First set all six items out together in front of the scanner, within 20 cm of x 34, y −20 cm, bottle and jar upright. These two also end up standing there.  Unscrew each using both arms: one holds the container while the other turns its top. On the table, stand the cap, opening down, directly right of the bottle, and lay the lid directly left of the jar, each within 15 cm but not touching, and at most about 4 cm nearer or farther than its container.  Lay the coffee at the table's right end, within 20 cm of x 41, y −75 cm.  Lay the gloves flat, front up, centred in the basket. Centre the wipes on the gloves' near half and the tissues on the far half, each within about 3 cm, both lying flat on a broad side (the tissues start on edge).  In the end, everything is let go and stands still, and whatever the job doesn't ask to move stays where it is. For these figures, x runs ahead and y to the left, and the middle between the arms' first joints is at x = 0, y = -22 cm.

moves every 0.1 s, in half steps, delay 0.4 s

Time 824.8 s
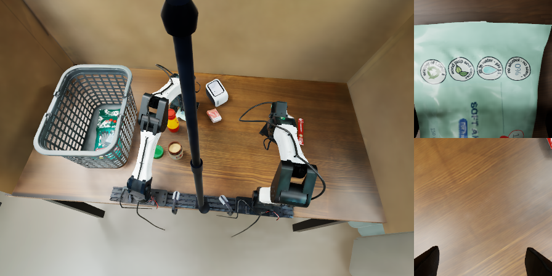C562 R584724374526589539580503440069 L482748425499600507597502478094

hold
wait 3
L500498500501500498463
L500498500501500498463
L500498500500500500482
L498498499500500500489
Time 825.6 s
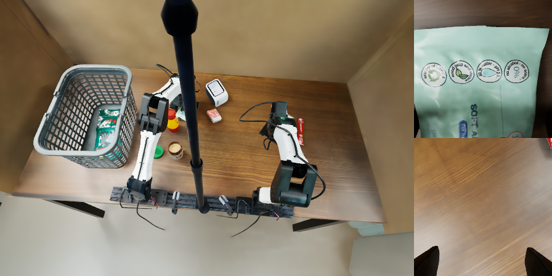C562 R584724374526589539580503440069 L483748425499600508597502477094

L500498500500500500490
L500498500500500500490
L500468500500500500491
L500438500
L495394509509504498490
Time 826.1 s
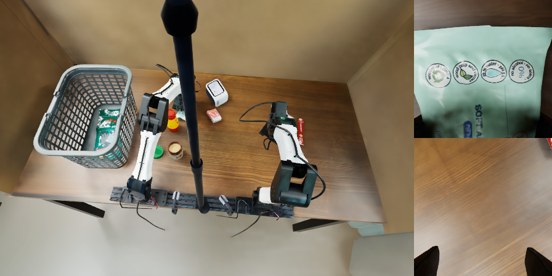C562 R584724374526589539580503440069 L483748425499600508597502477067

L491364516520508496490
L478334512530512496490
L466300511538514497490
L453282505544516498490
L445286496545518503490
L436302485541518508490
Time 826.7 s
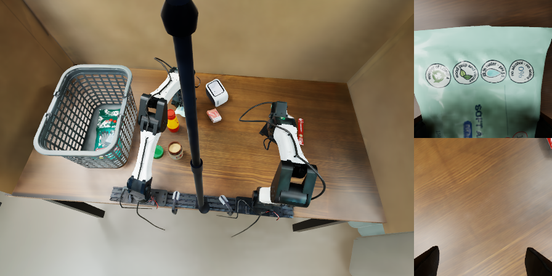C562 R584724374526589539580503440069 L482735425499600508597503474066

L430316477541518510490
L422324469542516512490
L416324461542514514490
L408328452540512518490
L403336448542510521490
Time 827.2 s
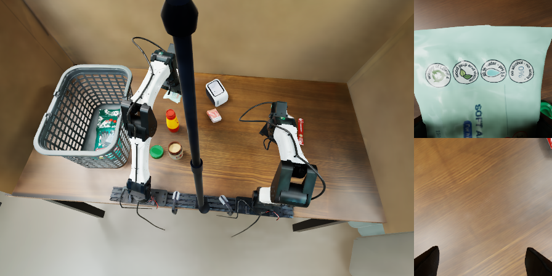C562 R584724374526589539580503440069 L473699423503595532594509466066

L390350440541504525490
L382360432536500525490
L368386424529494527490
L361410421523490528490
L356450416511482526490
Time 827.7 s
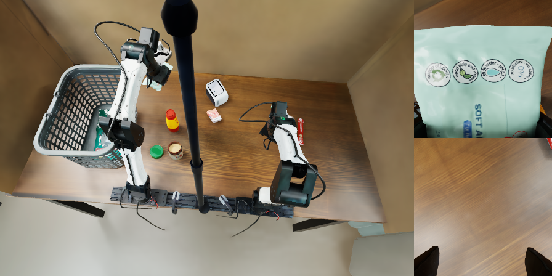C562 R584724374526589539580503440069 L458672417499585552590523464066

L356486416500478523490
L364532418487474515490
L373564423479474508490
L395596425474474496490
L412612430472476490490
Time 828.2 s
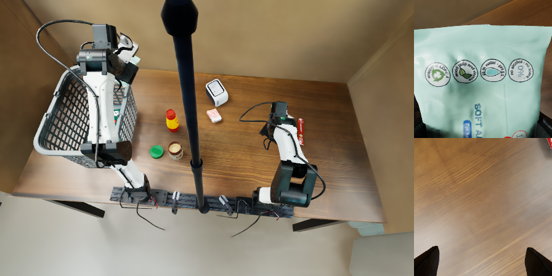C562 R584724374526589539580503440069 L430654403483574565589540478066

L436626433470478481490
L450632437472478475490
L466636440475478472490
L473642442476478468490
L483650443477478466490
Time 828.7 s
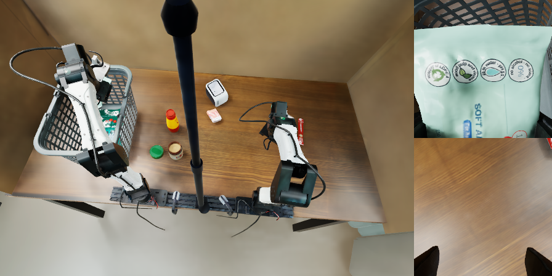C562 R584724374526589539580503440069 L403671390469584545592538491066

L489658447477478464490
L499664448475478464490
L505662447475476464490
L511638457482480470490
L513616464486484475490
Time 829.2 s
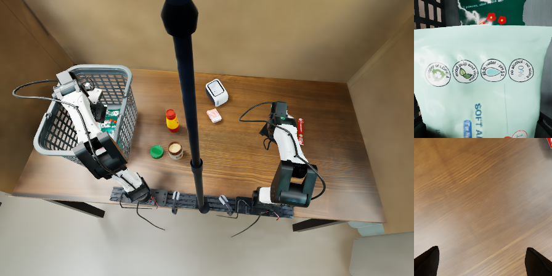C562 R584724374526589539580503440069 L393699379479595524598521501066

L517588478493488481490
L517572484496492486490
L518556489498494491490
L519548487498494491490
L517534486497494491490
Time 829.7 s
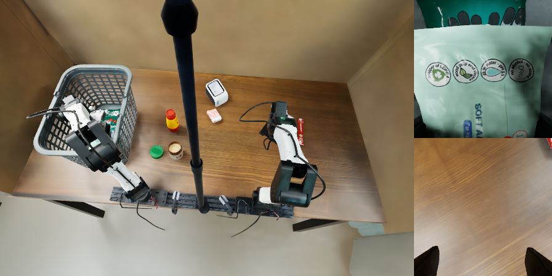C562 R584724374526589539580503440069 L390726372493599509599506511066

L517524486497496491490
L514518487498496493490
L514514487498496493490
L514514487498496493490
L514514487498496493490
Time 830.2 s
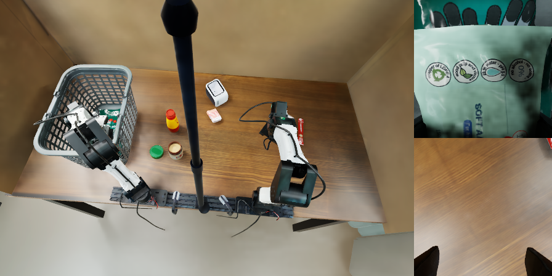C562 R584724374526589539580503440069 L391734372495599509599504512066

L513512491497496495490
L507506496
L504502499
hold
hold
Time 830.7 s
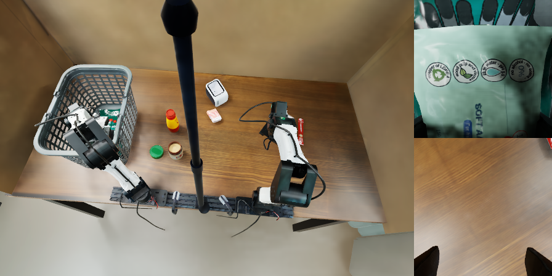C562 R584724374526589539580503440069 L392735370497600508599502513066

hold
hold
L502500501500500500526
L500500500500500500526
L500500500500500500516
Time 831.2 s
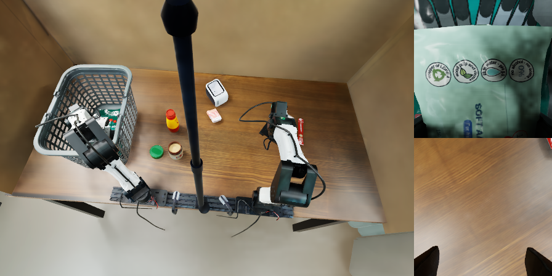C562 R584724374526589539580503440069 L392736370498600508599501514066

hold
hold
hold
L501462498
L501424496
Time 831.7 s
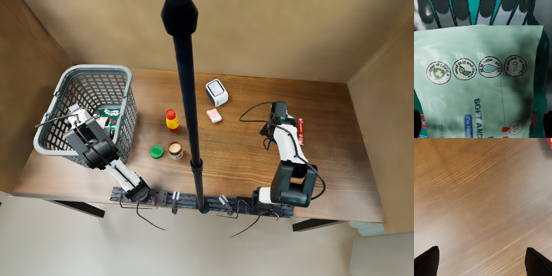C562 R584724374526589539580503440069 L392736370498600508599501514090

L486370519514490510500
L466330551532478526500
L469308564543468531500
L481308565547460531500
L499314566546460526500
L511318562548458520500
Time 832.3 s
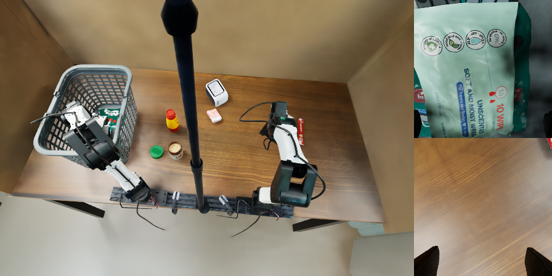C562 R584724374526589539580503440069 L394727369500600505599499517090

L526320560549460517500
L540322556550462515500
L568334553549470510500
L585346550546474507500
L610374545539484501500
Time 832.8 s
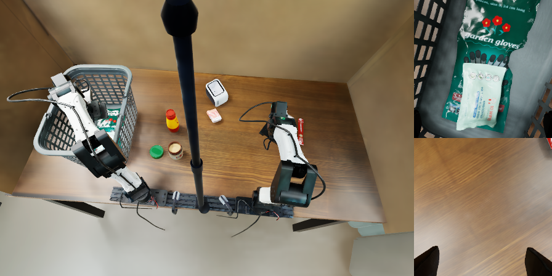C562 R584724374526589539580503440069 L392694383482594529592506538090

L621396542534490499500
L632428535526496495496
L635446531520498496500
L636470528512500495500
L633486529508500494500
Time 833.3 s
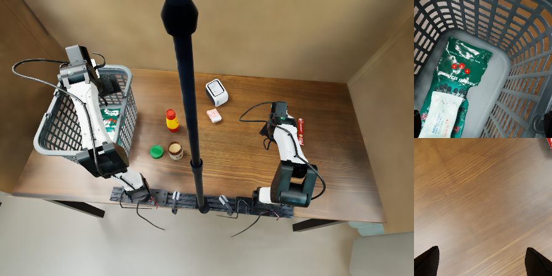C562 R584724374526589539580503440069 L414666398478583551589496545090

L628516534501498496500
L626536533497496497500
L624548532496494499500
L620554531498490501500
L614566530497488503500
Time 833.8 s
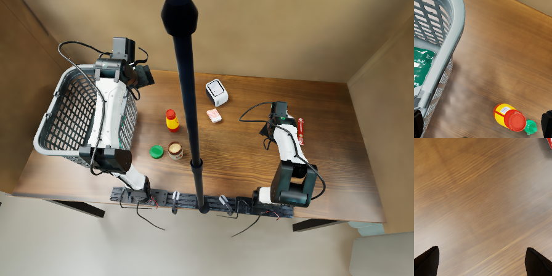C562 R584724374526589539580503440069 L445664403488582557593489536087

L613578527497486503500
L609586526499484504500
L606594521498484506500
L605600519500482506500
L603602518505480506500
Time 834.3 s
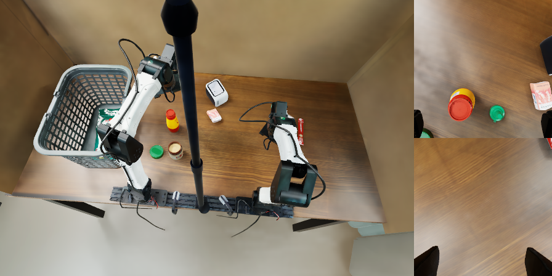C562 R584724374526589539580503440069 L475678408492586550594489533087

L602604515509480505500
L600604513512478503500
L595606511512478501500
L594608513515478500500
L565592519515480498500
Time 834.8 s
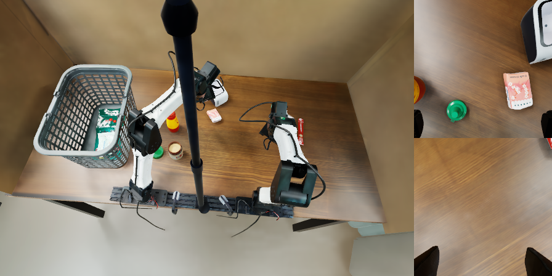C562 R584724374526589539580503440069 L504702412490588547592490538087

L541578523515482500500
L514536523514486502500
L497512516511490505500
L495498511511494505500
L497492512509496505500
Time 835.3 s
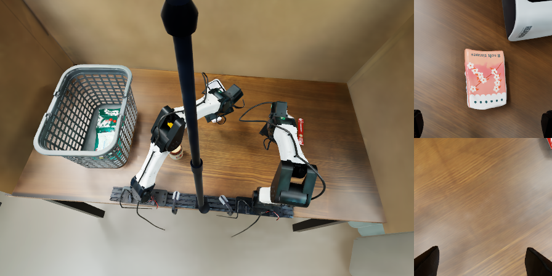C562 R584724374526589539580503440069 L522727413487587548588487546087

L496494507508498507500
L494494507508498507500
L496496505507500506500
hold
hold
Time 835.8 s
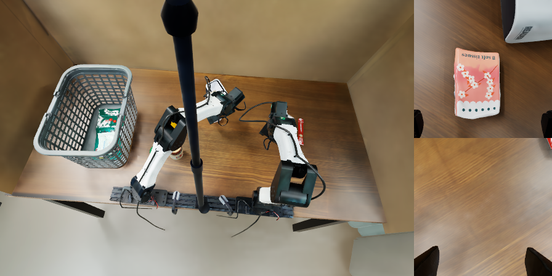C562 R584724374526589539580503440069 L522729415486586550586486549087

hold
hold
hold
L501504498
L501536504494504505500
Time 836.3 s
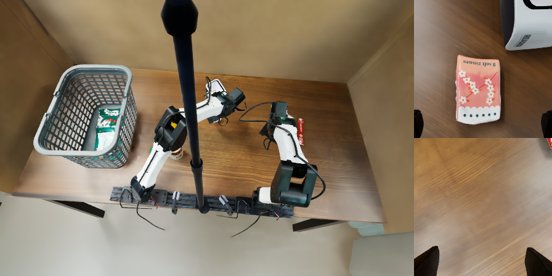C562 R584724374526589539580503440069 L522728415483584552586486549087

L500568513493508508500
L495586515488508511500
L487586515486506513500
L490562514487504509500
L494540521493502502500
L499510525
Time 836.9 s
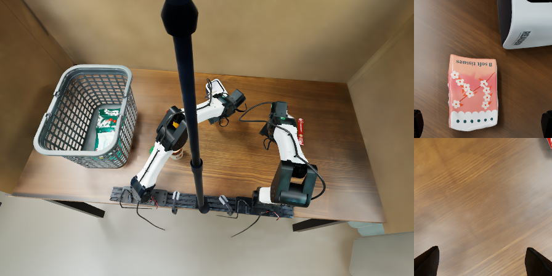C562 R584724374526589539580503440069 L523734416483583552587488548087

L502496521
L501496519
L501496517
L501496517
L501496517
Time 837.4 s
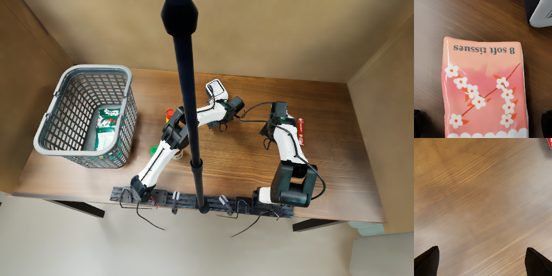C562 R584724374526589539580503440069 L522746416478585548589497546087

L502496513
L502498507
L503498503
L504498499
hold
hold
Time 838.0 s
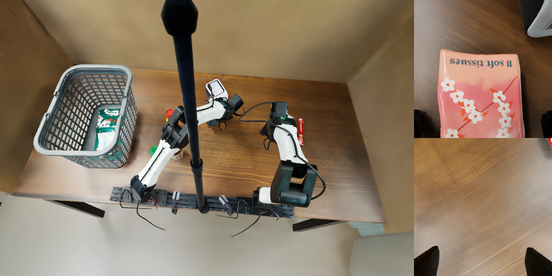C562 R584724374526589539580503440069 L521746418479585547588496547087

hold
hold
L499498502500500500460
L499498502500500500460
L499498502499500502472
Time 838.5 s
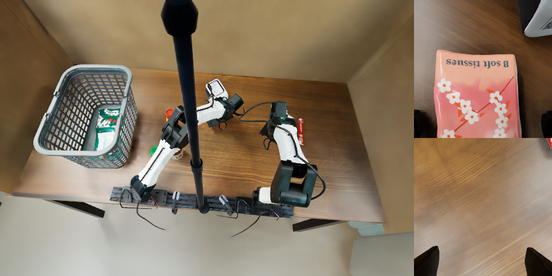C562 R584724374526589539580503440069 L522746418480586547589495546087

L498498499499500502489
L496498499499500502493
L496500499499500502494
L496500499499500502494
L496500499499500502494
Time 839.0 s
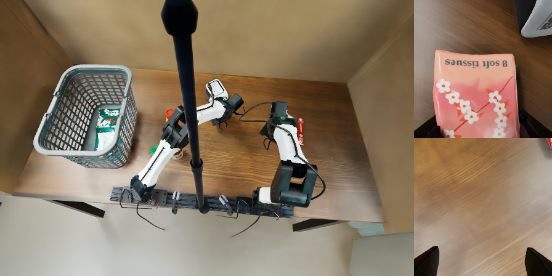C562 R584724374526589539580503440069 L522746419480586547589495546046

L498470499500500500504
L498440499
L480402498501500498500
L465372500500502494500
L434344504501504490500
L419320514505504483500
L402320513508502479500
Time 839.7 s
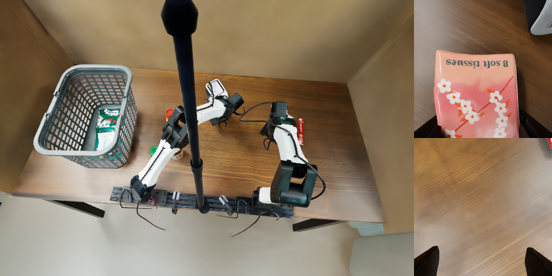C562 R584724374526589539580503440069 L520744417477587544589500546045

L393342502503504482500
L392368493503506484500
L394378492505506485500
L393378487509506484500
L393374487515506484500
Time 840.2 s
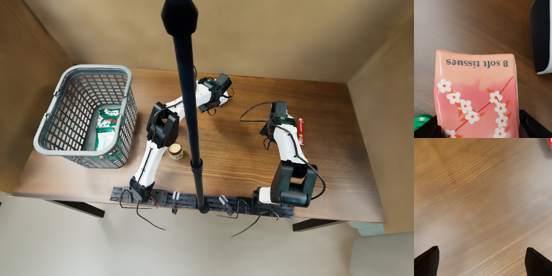C562 R584724374526589539580503440069 L504717420481588543588496547045

L390374484519506485500
L389378482520504487500
L387384481524504490500
L387388479525504493500
L386390477528504496500
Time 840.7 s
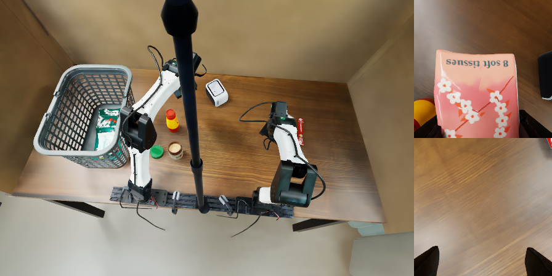C562 R584724374526589539580503440069 L477690422489586549586484549045

L383392478532504499500
L380398477532504503500
L379408473531502507500
L374430469527502514500
L370448466522504519500
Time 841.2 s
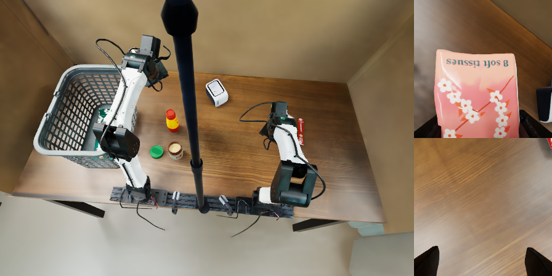C562 R584724374526589539580503440069 L449668421489578562582472549045

L371490464510506522500
L374520467502508521500
L395562467490514518500
L411588470483520516500
L437612473480526513500
